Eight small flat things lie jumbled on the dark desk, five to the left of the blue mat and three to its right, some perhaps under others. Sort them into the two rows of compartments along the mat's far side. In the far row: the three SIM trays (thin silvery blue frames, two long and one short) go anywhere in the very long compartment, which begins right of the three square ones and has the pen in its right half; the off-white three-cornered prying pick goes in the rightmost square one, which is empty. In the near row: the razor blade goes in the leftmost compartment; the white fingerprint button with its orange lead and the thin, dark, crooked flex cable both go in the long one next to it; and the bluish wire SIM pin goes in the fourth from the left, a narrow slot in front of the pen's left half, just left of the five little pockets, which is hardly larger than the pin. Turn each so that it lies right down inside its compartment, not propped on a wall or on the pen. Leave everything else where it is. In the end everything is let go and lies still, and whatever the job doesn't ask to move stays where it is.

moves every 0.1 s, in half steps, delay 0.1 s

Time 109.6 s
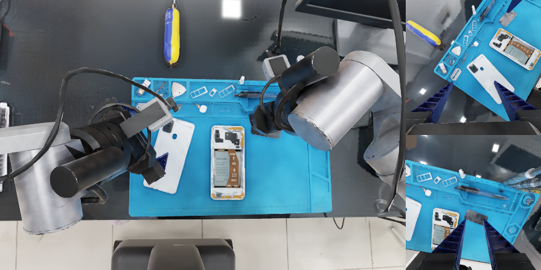C582 R552664276497599512597500525041e592584222 L490659267541586530558501419103e407570228

R436510519 L442490473500484500500
R440516519496496497500 L442488471500486498500
R442524518 L438488472500486498500e450490448
R444526516498496500500 L442490473500486498500e454490449
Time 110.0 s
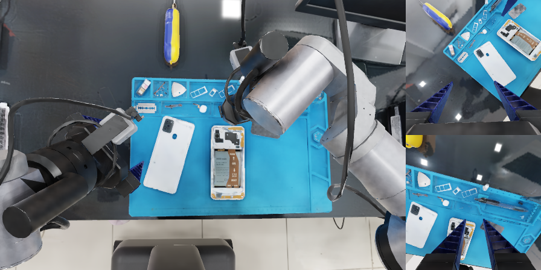C582 R538667280497599510596500527041e581586228 L477657262537586535567501426103e397567219

R472514509 L442492473498484498500
R493504503 L443490475498486500500
L449490479500488500500
L468492484502492498500
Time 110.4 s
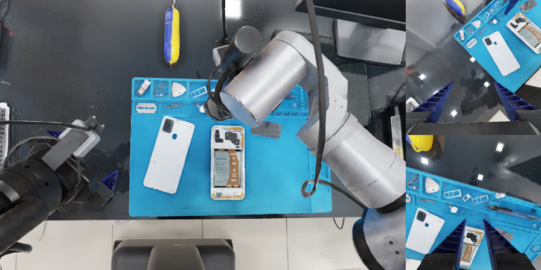C582 R535669281497599510596500529041e575586230 L465655257533586539575501434103e389563210

L474496487500492498500
L475494489500492498500
L475494489
L483496491500496500500
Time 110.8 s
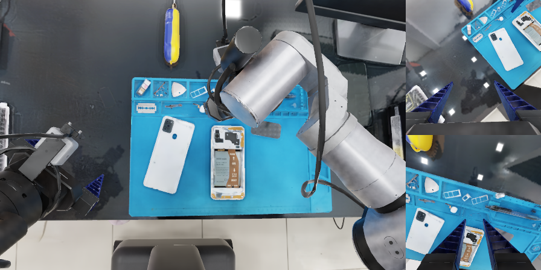C582 R535669281497599510596500529041e575586230 L459654255532586541578501437103e386559205

L485496495
L489496496500496498500
L491498496
L491498494
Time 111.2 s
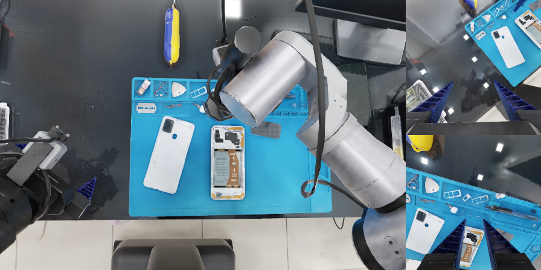C582 R535669281497599510596500529041e575586230 L456654253531585542580500440103e385557203

L491498496500498500500
L491498496
L494498499
hold
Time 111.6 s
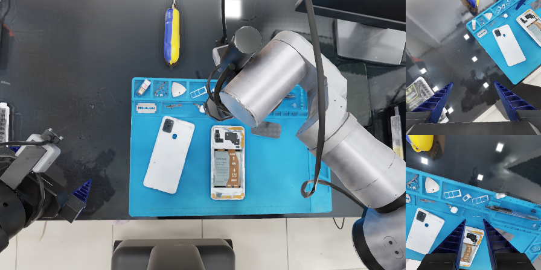C582 R535669281497599510596500529041e575586230 L454654253530586542580501440103e384556202

hold
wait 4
R500506500500502500500
R500510502
R500512500
